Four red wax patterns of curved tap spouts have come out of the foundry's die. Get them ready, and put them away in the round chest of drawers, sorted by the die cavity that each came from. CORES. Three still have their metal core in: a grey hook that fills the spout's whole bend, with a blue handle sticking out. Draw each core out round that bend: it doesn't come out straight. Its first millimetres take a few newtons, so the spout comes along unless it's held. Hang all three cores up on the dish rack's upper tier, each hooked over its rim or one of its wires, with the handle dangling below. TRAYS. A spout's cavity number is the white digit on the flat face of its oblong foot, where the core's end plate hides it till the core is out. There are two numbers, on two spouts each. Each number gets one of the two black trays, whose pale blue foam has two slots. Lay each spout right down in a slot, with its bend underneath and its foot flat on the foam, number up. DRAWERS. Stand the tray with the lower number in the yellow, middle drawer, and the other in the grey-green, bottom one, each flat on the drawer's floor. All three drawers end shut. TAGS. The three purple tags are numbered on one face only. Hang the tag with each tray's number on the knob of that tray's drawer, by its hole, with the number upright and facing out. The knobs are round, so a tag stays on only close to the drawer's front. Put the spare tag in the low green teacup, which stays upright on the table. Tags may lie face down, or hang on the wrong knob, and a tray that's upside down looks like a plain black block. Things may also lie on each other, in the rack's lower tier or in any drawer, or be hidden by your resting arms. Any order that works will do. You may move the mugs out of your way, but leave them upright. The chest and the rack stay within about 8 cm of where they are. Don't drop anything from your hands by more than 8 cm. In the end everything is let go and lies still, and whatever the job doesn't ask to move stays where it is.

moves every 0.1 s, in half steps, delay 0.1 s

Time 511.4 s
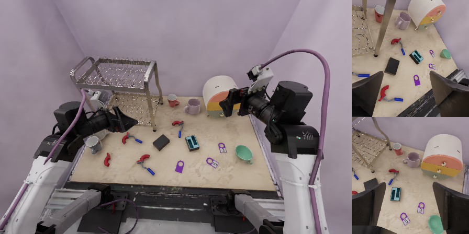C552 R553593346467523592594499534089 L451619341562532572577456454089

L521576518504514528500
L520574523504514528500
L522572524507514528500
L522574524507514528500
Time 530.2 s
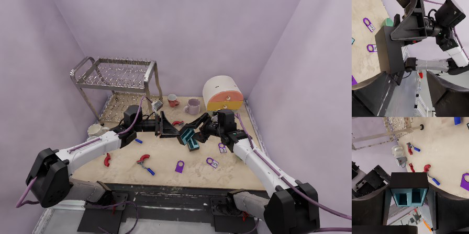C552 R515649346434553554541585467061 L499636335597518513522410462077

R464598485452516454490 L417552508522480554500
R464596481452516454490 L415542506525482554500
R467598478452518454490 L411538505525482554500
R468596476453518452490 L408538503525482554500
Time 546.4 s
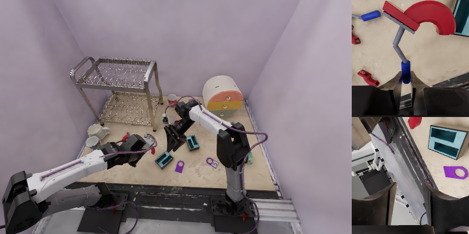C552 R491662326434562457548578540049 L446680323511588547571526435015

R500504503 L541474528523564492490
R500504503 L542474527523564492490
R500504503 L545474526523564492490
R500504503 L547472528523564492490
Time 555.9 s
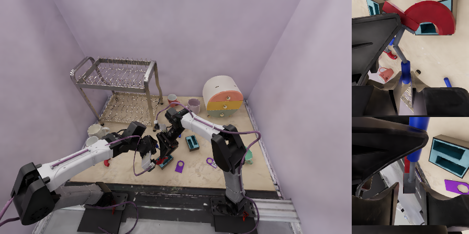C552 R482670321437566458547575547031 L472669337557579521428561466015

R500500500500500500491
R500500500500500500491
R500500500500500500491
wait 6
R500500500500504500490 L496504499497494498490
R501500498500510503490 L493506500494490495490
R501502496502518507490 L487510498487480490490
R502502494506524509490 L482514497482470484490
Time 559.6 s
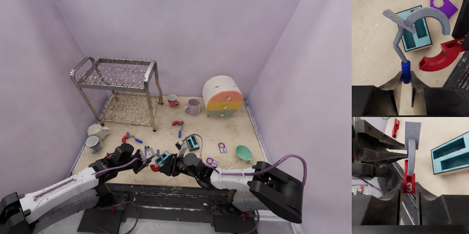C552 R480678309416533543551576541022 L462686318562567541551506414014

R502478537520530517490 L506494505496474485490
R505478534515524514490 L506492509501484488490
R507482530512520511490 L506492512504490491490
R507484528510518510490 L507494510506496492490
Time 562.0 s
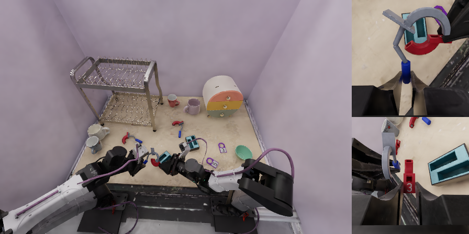C552 R480676314421523556551577540022 L458679315562563547560500420015

R499496502
R499496502
R499496502
R499496502
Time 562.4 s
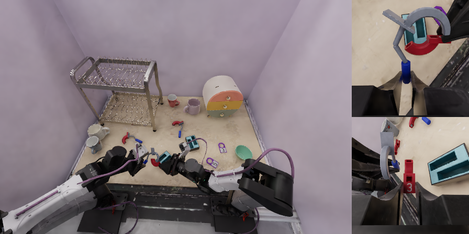C552 R480676314421523556551577540022 L458679315562563547560501420015

R499496502
R499496502
R499496502
R499496502
R499496502
R497496500
R498496499
R499496502
R499496502
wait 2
R518500519507504490490 L481486518506488502490
R540500537512510481490 L463470540512476504490
R541502538513512480490 L462466541514476505490
R548510539510512473490 L454452551518472506490
R554524538511512466490 L449446554522470507490
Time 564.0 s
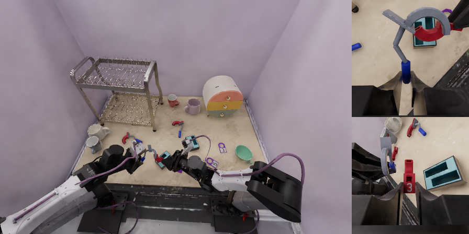C552 R485672319424521562555572543022 L454676319557562554567504426015

R556532539508514463490 L448448553521470508490
R562526544510516463490 L441444556523468510490
R565524544510516460490 L438442556523468512490
R562522541509516462490 L440446553522470511490
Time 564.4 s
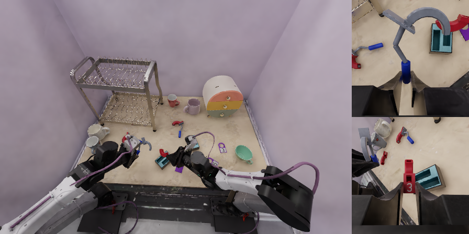C552 R491672325430525567565562544022 L447670326548558566576511436015

R568518546509518462490 L438442553523468512490
R569520544510518460490 L436438552523466512490
R567524540506516462490 L438440549523468512490
R570524540507516460490 L436434552523466512490
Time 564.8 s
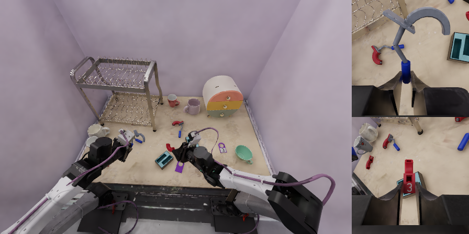C552 R499670332439529574575550543022 L439663332535553577584520449015

R570522540506516459490 L435432554525466514490
R567520538504516461490 L439434552526468512490
R570520537504516461490 L436428555527466510490
R574522535504516461490 L434422558530464510490
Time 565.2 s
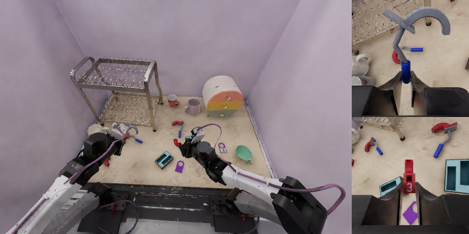C552 R508670338448533579584536540022 L430657338520549585589528463015

R572524531503516462490 L437418558530466510490
R572522531503516460490 L436412559533466510490
R573520532503516460490 L432410557533464510490
R570518530503516462490 L433412552531466508490
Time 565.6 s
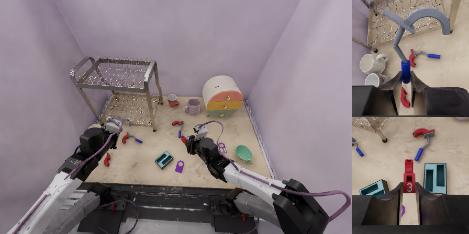C552 R517671344459536584591521536022 L422650344504542590591535479015

R567526528502516464490 L430406550534464508490
R562532521500514467490 L428404546534464508490
R556536519497514470490 L429410542532466507490
R545548514495512476490 L426404539535464506490
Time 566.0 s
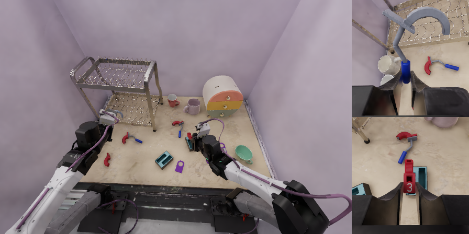C552 R525671348468537587595507531022 L412643351489535593592540496015

R531558508496508482490 L424402538537464508490
R522560504495506486490 L429404534534466508490
R520550500497506490490 L426400535534464508490
R519540494496506492490 L425396534536464509490
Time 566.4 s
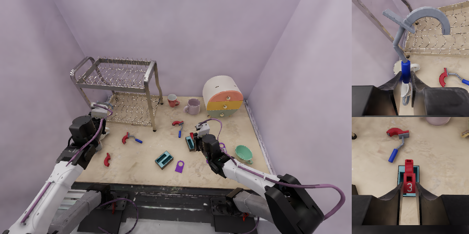C552 R528676350473540587596500530022 L401633356472524593589543516015

R516528495496506495490 L426400529534464511490
R516528495496506495490 L424402531534464511490
R518530493496506495490 L424400531534462511490
R518532493494506495490 L427402530534464511490
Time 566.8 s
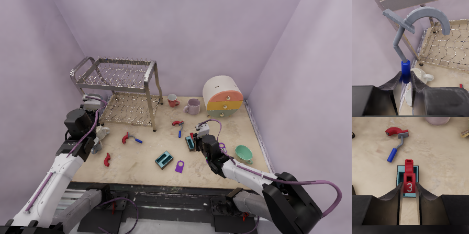C552 R528675350473539588596500530022 L393626360459514590584544531015

R516530492494506495490 L426404535533462512490
R512522494495504496490 L427406538535462514490
R505510496 L432410537533464512490
R501504498 L433418542532462514490
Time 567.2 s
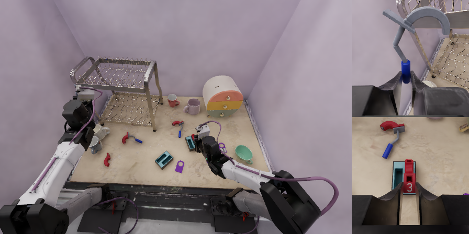C552 R530679350476542588596498527022 L383618367445504583575545547015

L436422545532460514490
L446428539532464511490
L451442536528466509490
L458448526527470508490
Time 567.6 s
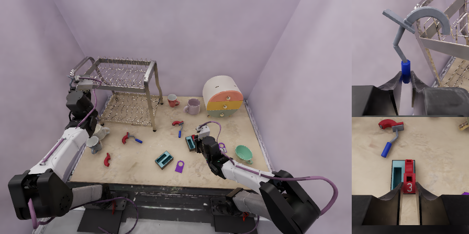C552 R530680349476542588596498527022 L374613377433494574564546562015

L464450521527474508490
L474460521522478507490
L481470516519482504490
L486472515516486502490
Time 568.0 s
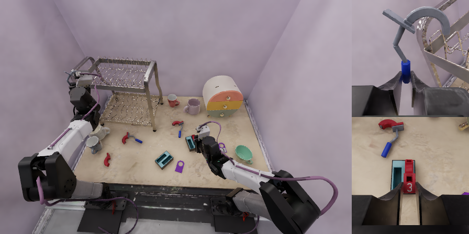C552 R530679349476542588596498527022 L371611382426488567556544570015

L493474512514490501490
L499476512514494501490
L503480512512496501490
L506484515510498500490
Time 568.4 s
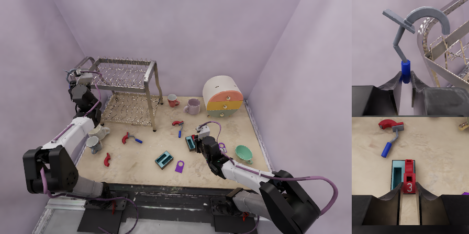C552 R530679349476542588596498527022 L370610384425486564554543573015

L508486516510498500490
L507484510510498500490
L505484506510498500490
L505482504509498502490
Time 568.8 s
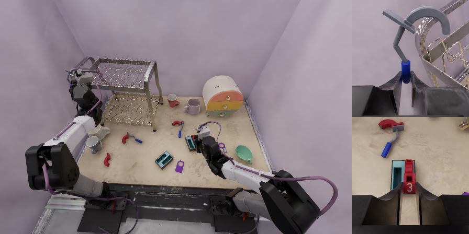C552 R530679349476542588596498527022 L369611385424486563553543573015

L506480502510498500490
L506482502507498500490
L506484502507498500490
L506486502507498500490
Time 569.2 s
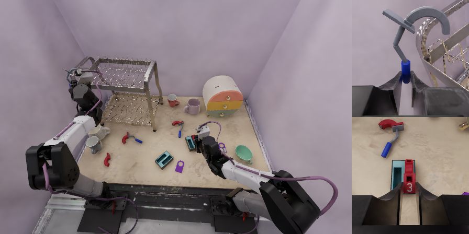C552 R530679349476542588596498527022 L369610385424485563553542574015

L506490502
L503496502
hold
hold
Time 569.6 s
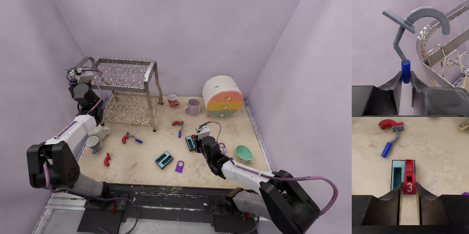C552 R530679349476542588596498527022 L370608386423483562552540576015

hold
hold
R499504502502500501490
R498508503504500501490
R498514503
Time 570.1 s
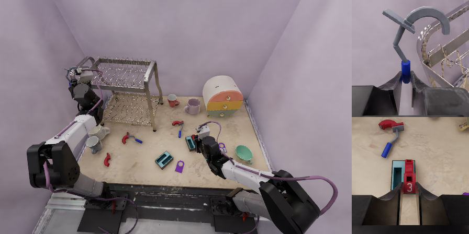C552 R530679350476541588596498527022 L370608386423482562552539576015

R502518501
R505522496
R506524495
R506526492
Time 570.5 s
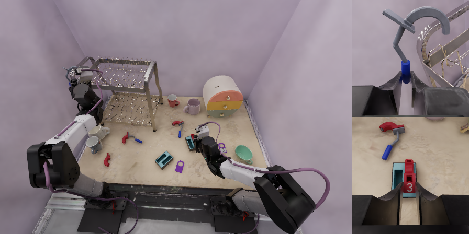C552 R529681351476540589596499527022 L370608386423482562552539576015

R506528492
R507524490
R508524493
R508524493
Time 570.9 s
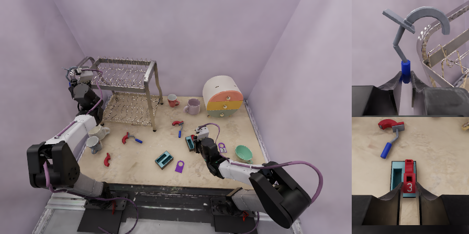C552 R529683351476539589596499527022 L370608386423482562552539576015

R509526492
R508528489
R508528489
R506526492
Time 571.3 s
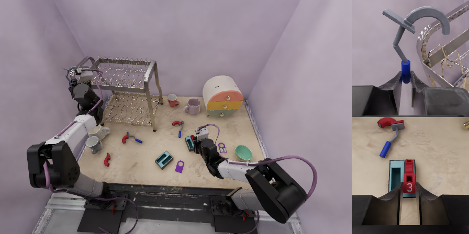C552 R529685351476539589596499527022 L370608386423482562552539576015

R507530490
R507532488
R506532485496500495490
R507524488
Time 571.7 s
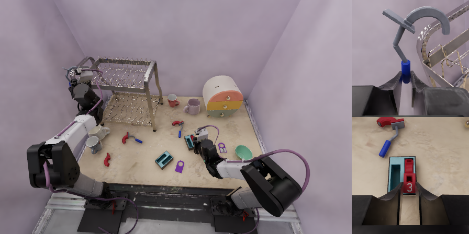C552 R529687352476539589596499527022 L370608386423482562552539576015

R506516489
R506510489
R506510489
R507512488
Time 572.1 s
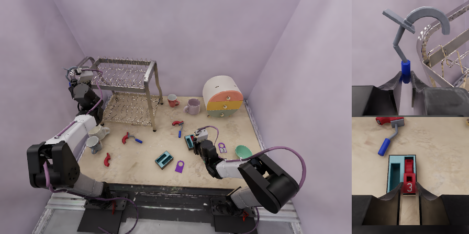C552 R529688352476539589596499527022 L370608386423483562552540576015

R507514488
R506512489
R503506492
R504506495
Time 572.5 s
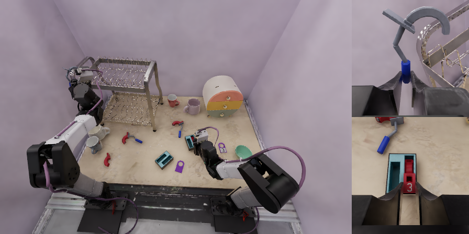C552 R529689351476539589596498527022 L370608386423483562552540576015

R502506497
R502506497
R502506497
R502506497
R502506497
R502504497
R502506497
R502506497
